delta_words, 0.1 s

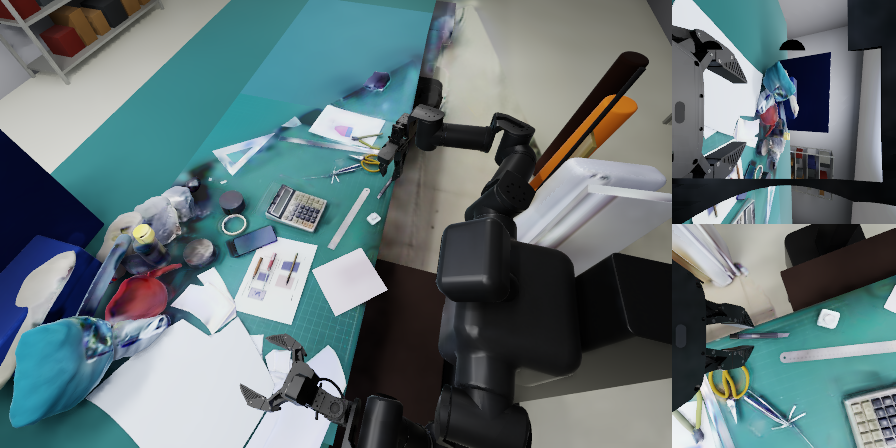R 223 975 875, 0 100 0, -82 0 58, 37. L -202 824 148, -88 25 40, 42 0 91, 108. Camera 1037, 1 84 55, 100 -1 0

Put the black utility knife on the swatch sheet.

R left 3 down 9 near 4 tipaway 0 close 1
